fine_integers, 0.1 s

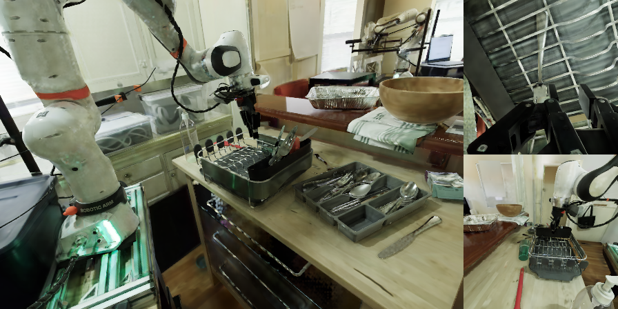R 525 74 187, 9 -13 -99, 5 99 -13, 26. Camera 178 -643 496, 30 85 -43, 92 -38 -11
52531,7434,18688,685,30434,-1959,2582

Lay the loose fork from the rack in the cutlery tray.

54911,4062,13964,1247,30211,-1810,2628
